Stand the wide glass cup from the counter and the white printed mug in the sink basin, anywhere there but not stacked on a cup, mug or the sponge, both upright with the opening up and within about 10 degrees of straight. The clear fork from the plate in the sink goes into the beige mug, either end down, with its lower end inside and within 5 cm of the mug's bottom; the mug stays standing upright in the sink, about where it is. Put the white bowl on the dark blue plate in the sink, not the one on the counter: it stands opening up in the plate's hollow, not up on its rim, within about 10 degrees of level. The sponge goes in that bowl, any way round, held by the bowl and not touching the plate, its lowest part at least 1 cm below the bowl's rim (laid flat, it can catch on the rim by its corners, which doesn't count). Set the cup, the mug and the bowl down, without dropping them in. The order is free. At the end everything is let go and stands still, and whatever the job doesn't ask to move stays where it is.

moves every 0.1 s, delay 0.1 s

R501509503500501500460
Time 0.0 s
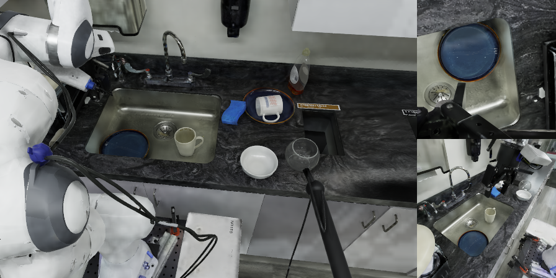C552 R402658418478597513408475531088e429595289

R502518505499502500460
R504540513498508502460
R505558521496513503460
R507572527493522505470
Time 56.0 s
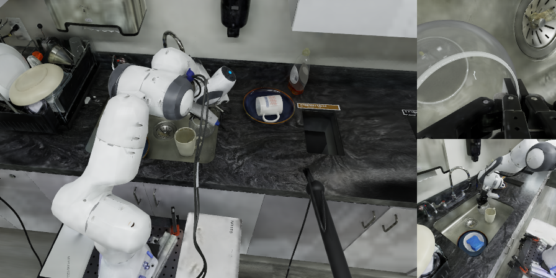C552 R475755482455588516418453531005e461627386

R499500496500500499527
R498500496499500500525
R498497497500500500515
R502485497500500499506
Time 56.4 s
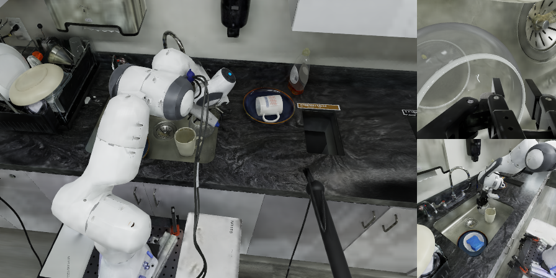C552 R475757481455588515418453531029e461627387

R506475496500499497500
R517454493499497490500
R527435489498495484500
R536423484496493475514
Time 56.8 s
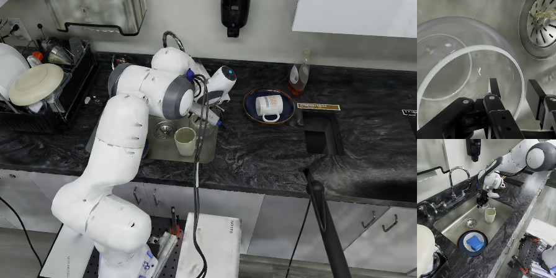C552 R478753482459590515415456529032e460625385

R538419480494492470514
R539426477493492466511
R541436476494492464500
R546449477495493464500
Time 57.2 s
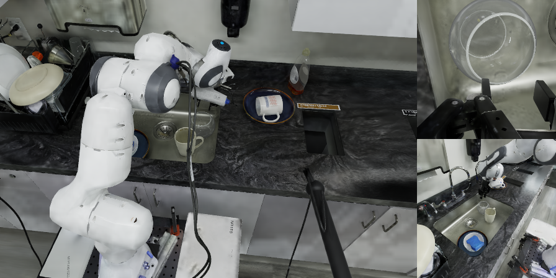C552 R492733481486599509403484519047e453615380

R549458477495493464500
R553463478496493464500
R554465480496492464500
R555463481497492464500
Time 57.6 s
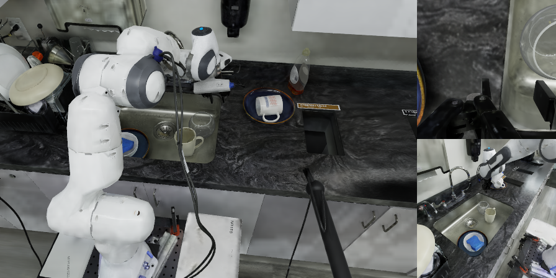C552 R508723477523597505403522508047e446610377

R555460482497492465500
R558458482498492466500
R561458483499492466500
R561470485500493471500
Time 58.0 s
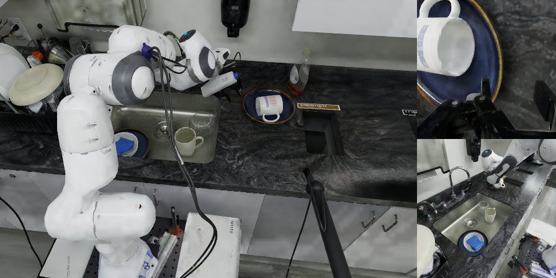C552 R526713474556583506417556495047e441609377

R559483488500495475500
R544496492500497483500
R530503496501499488500
R516500501502501493500
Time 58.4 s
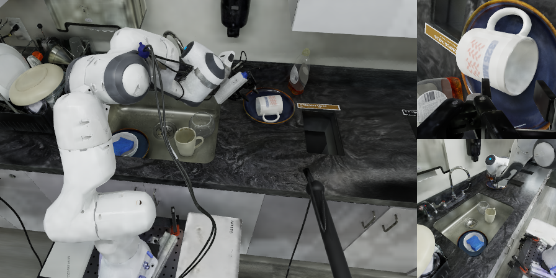C552 R542710471572568510433573488047e439611379

R509494503503501495500
R506489504503502496500
R506486503503502497500
R506486501503502497500
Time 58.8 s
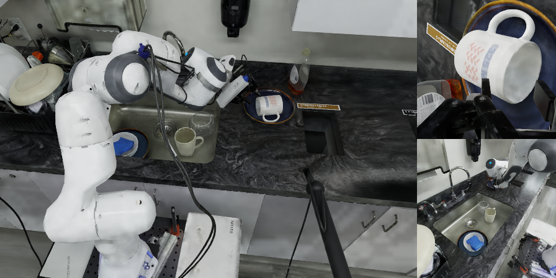C552 R543712471574567510435575487047e439613381

R506487500503502497500
R504490499503502497500
R502494499
R500497499
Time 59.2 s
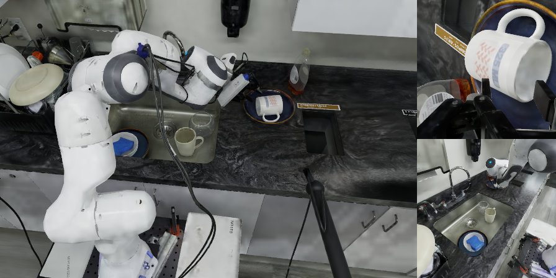C552 R545709471576564511437577490047e438613381

hold
hold
hold
R499501498
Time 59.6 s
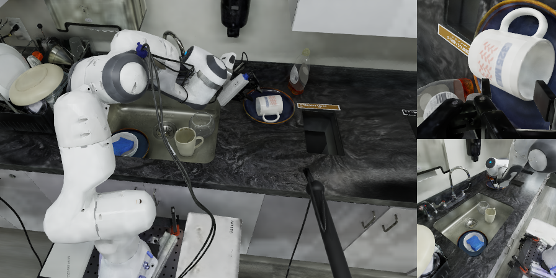C552 R545709472576564511437577491047e438613381

R499501499
R499501499
R499501499
R499501499
R499501499
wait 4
R505505501
R512510502
R522518503
R532525506
R531524509
R527520511
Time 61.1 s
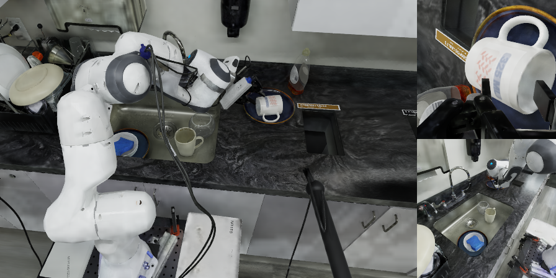C552 R549713470576564510437577491047e440615383

R518513513
R510508513
R506504512
R505503511
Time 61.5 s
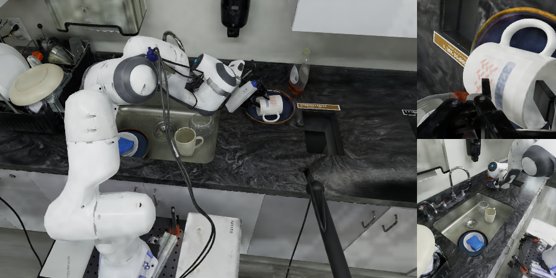C552 R553716470577564510437577491047e442619386

R505502509500500501460
R506503508500500501460
R506503507500499501460
R505502504499499500467
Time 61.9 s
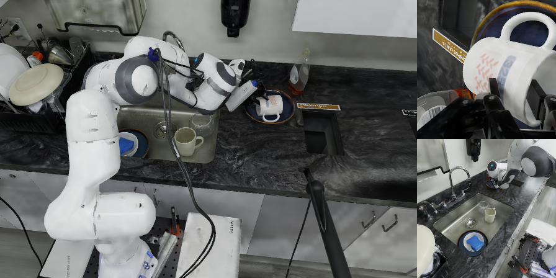C552 R554716472576564510437577492029e443619386

R503502502499499500476
R499505499499500501478
R497507498499500501479
R497507498499500501479
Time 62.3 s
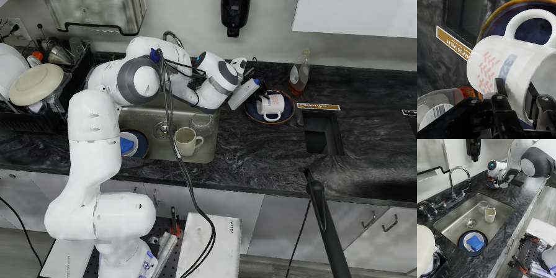C552 R556715473577563511437577491021e444620387

R497507498499500501479
R497507498
R500503498
R503499498
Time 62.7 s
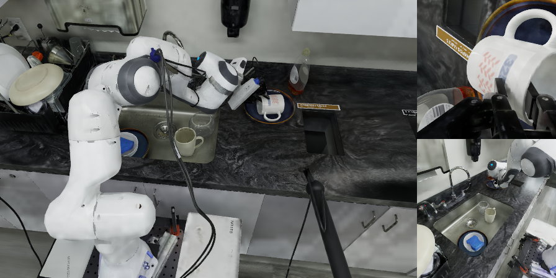C552 R556715473576564511437577490021e444620387

R509483499
R515468500
R514452499
R510439497500502501483
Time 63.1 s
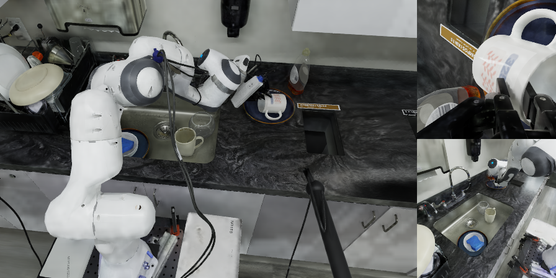C552 R559712475576564511437577490016e446620386

R501443496500502501487
R495449496500501501493
R494461495500501500495
R495472494500501500495
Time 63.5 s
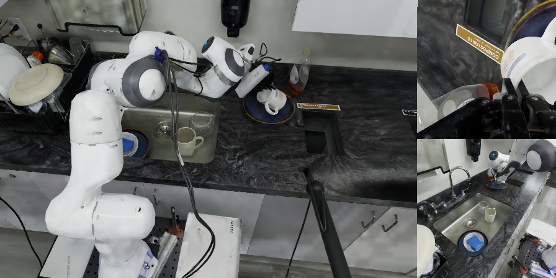C552 R561701475576564511436576490006e448616383

R497480493499501500495
R497483493
R497483493
R498482493
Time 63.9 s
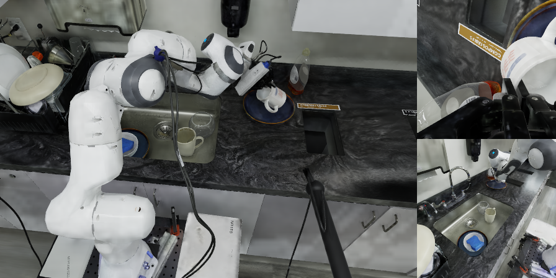C552 R561699475575565511436576490006e448615381

R498483494
R497487495
R496493496
R496499497
